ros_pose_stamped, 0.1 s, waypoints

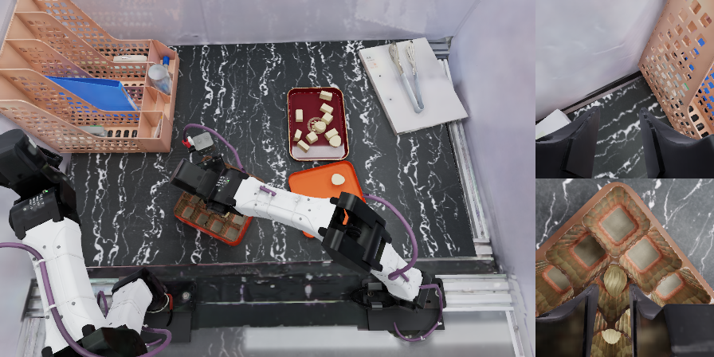R 271 158 65, 57 22 -79, 39 -92 2, 29. L 259 518 245, 47 78 -42, 88 -46 13, 40. Camera -10 23 894, 34 0 -94, -1 -100 -1
right_pose: {position: {x: 0.2714, y: 0.1577, z: 0.0648}, orientation: {x: -0.927, y: -0.190, z: -0.318, w: 0.056}}
right_gripper: {position: 0.0288}
left_pose: {position: {x: 0.2590, y: 0.5181, z: 0.2454}, orientation: {x: -0.702, y: -0.465, z: -0.488, w: 0.230}}
left_gripper: {position: 0.0396}

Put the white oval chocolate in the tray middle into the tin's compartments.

right_pose: {position: {x: 0.2782, y: 0.1559, z: 0.1252}, orientation: {x: -0.924, y: -0.184, z: -0.330, w: 0.060}}
right_gripper: {position: 0.0290}
left_pose: {position: {x: 0.2591, y: 0.5182, z: 0.2455}, orientation: {x: -0.702, y: -0.465, z: -0.488, w: 0.231}}
left_gripper: {position: 0.0402}
